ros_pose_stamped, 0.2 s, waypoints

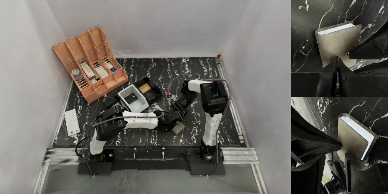R 192 -157 52, -52 65 -56, 40 -39 -83, 37. L 172 -136 38, 46 -25 -85, 55 -68 49, 0. Camera -182 10 962, 51 1 -86, 0 -100 -2
right_pose: {position: {x: 0.1921, y: -0.1569, z: 0.0521}, orientation: {x: -0.823, y: -0.320, z: 0.140, w: 0.448}}
right_gripper: {position: 0.0368}
left_pose: {position: {x: 0.1725, y: -0.1358, z: 0.0378}, orientation: {x: 0.898, y: 0.346, z: 0.176, w: 0.207}}
left_gripper: {position: 0.0000}

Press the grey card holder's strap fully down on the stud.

right_pose: {position: {x: 0.2038, y: -0.1682, z: 0.0584}, orientation: {x: -0.822, y: -0.318, z: 0.142, w: 0.451}}
right_gripper: {position: 0.0380}
left_pose: {position: {x: 0.1657, y: -0.1240, z: 0.0505}, orientation: {x: 0.901, y: 0.346, z: 0.180, w: 0.192}}
